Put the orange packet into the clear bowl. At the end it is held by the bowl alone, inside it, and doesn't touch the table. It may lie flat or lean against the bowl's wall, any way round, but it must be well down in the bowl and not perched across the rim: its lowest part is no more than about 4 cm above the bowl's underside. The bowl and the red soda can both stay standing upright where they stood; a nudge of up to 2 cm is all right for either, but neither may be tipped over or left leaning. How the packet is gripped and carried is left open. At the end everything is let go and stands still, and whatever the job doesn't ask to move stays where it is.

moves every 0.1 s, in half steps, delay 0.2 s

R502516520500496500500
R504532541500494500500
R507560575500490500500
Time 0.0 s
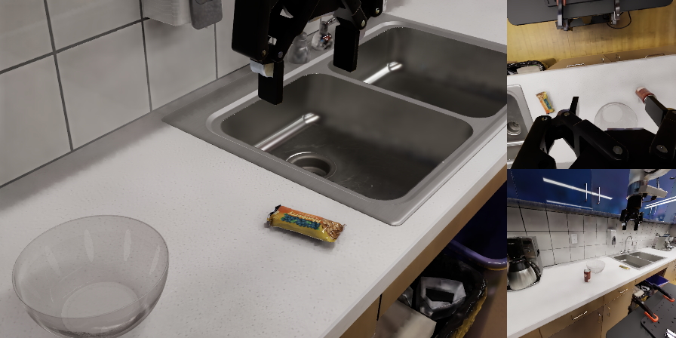C533 R512564375500600499428499430087e602481297

R513580601501488498500
R517600623501486498500
R516610635501486498500
R517616640502486496500
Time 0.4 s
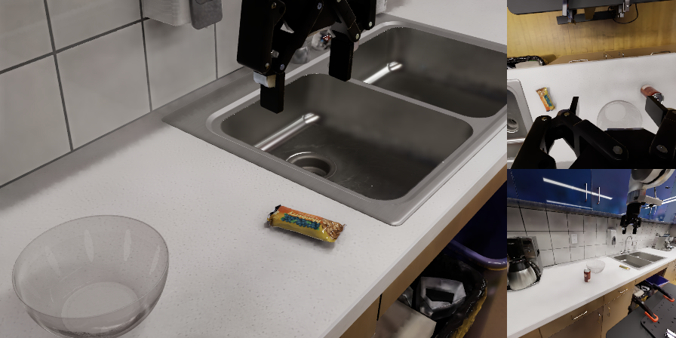C533 R512569382499600499430499428087e599480301

R516616641500486496500
R513614643500486496500
R510614645500486496500
R506618644502486496500
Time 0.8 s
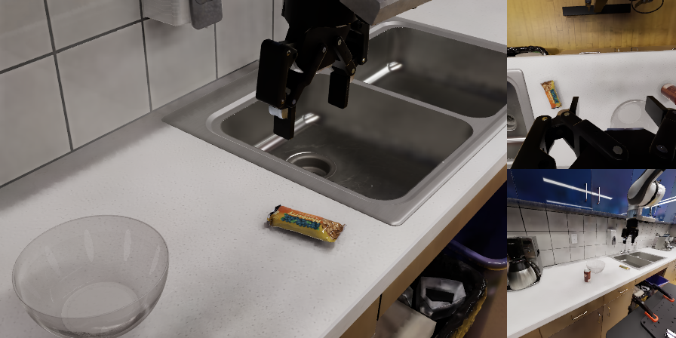C533 R515588402498600499435498424087e585477316

R503620642499486497500
R500626637498486499500
R500628637498486499500
R501634635500486500500
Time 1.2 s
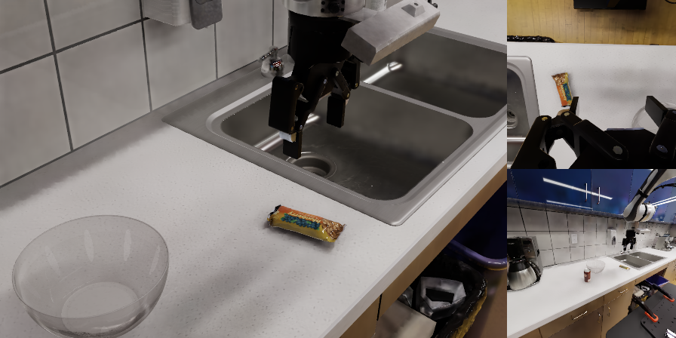C533 R518606421500600500440500420087e569479333

R502638633500486500500
R499644626500488500500
R496648618499488502500
R492646601499486502500
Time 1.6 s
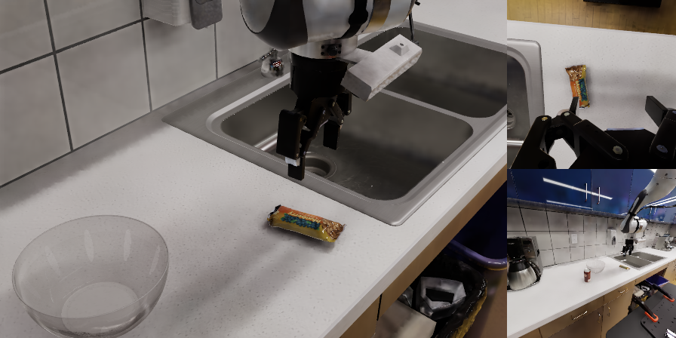C533 R520623436501600500444500417087e557487349

R490642589501486503500
R488624569501490503500
R486606553500492504500
R484576537500496504500
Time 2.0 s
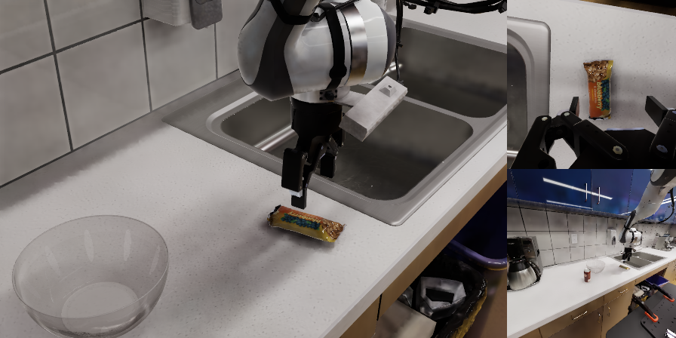C533 R521644449502600500449501414087e548502365

R484554528499496506500
R486526522499498506500
R488510519502498505500
R489500515
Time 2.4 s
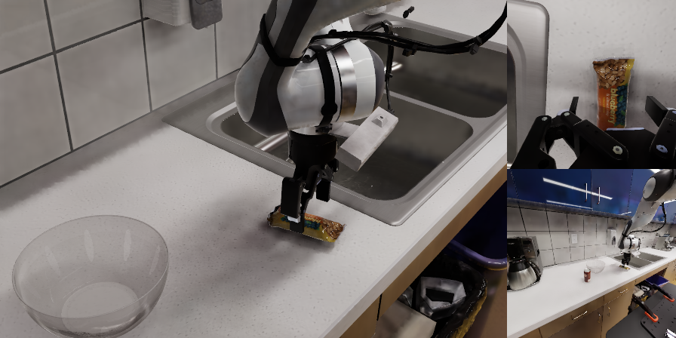C533 R521659454503600500451501413087e545513374

R491496511
R492498509
R492498508
R493498506
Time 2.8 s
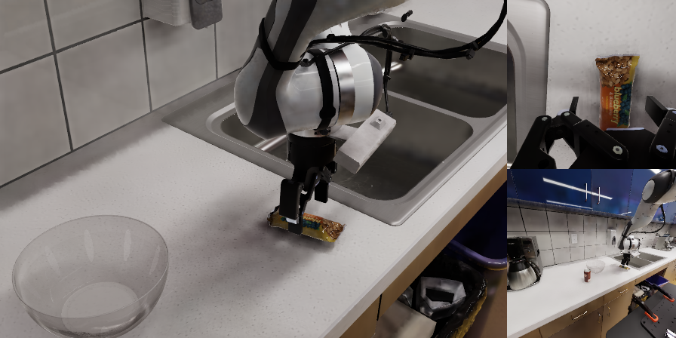C533 R521660455502600500451501413087e545515375

R496500505
hold
hold
hold
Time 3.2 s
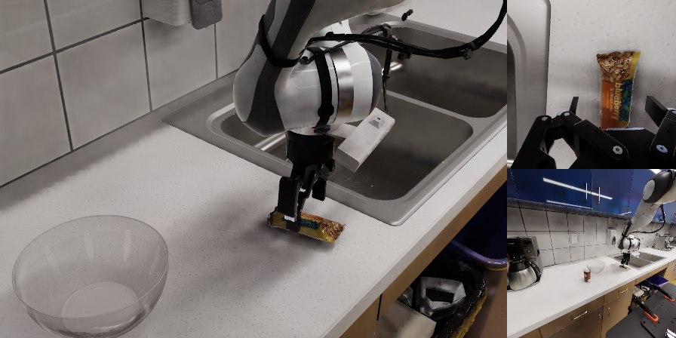C533 R520660456501600501452501412087e545515375

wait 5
R498506495500502500500
R495514491498504499500
R495518491
R496522494
R499516497
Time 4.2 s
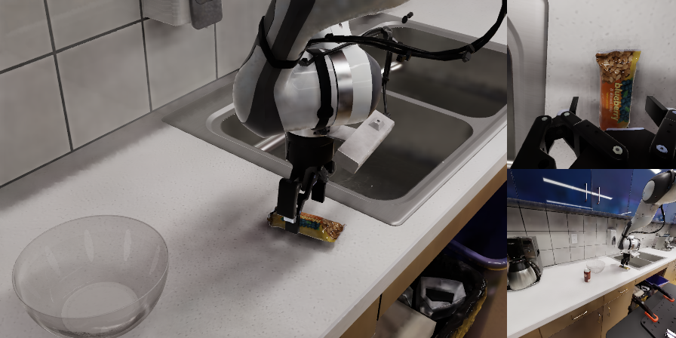C533 R519661455500600500452500413087e545515375

R498510499
R500504500500504500460
R497500501502504501460
R497500501502504501460
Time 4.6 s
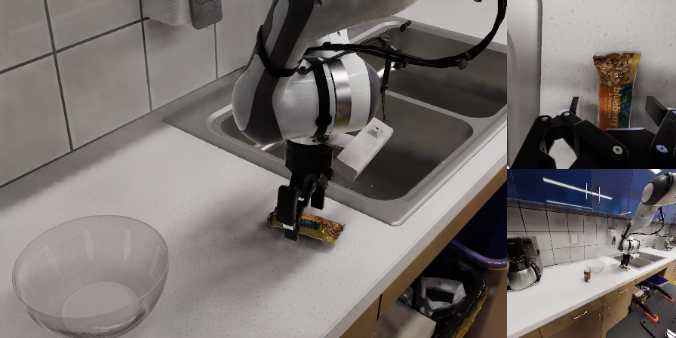C533 R519663455500600500451500413086e544517376

R498500499500502500460
R501500498500502500460
R501500498500502500460
R501500498500502500460
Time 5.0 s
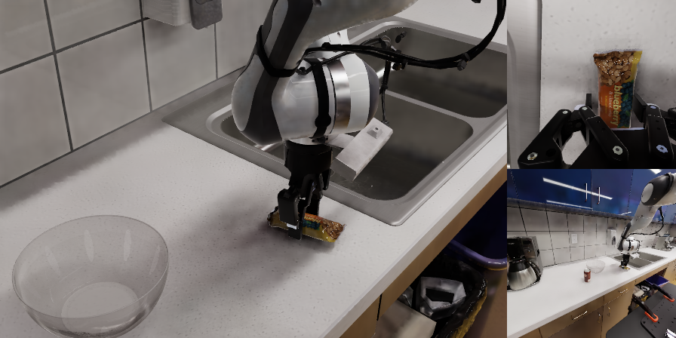C533 R519663455500600500451500413051e544517376

R501500498500502500462
R501500498500502500462
R501500498500500500462
hold
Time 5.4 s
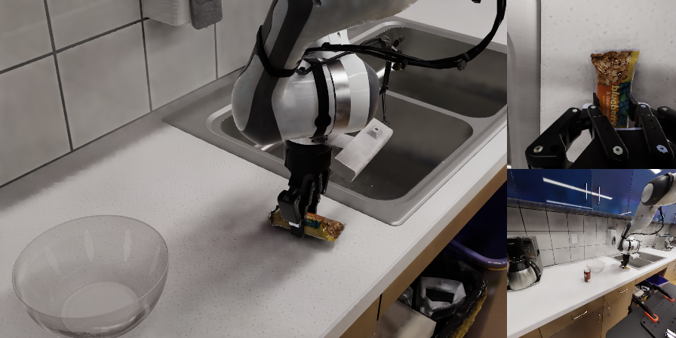C533 R519663455500600500450500413038e544517376

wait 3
R500482496
R500462496
R488428488
R478396480
R450368455
R429354431
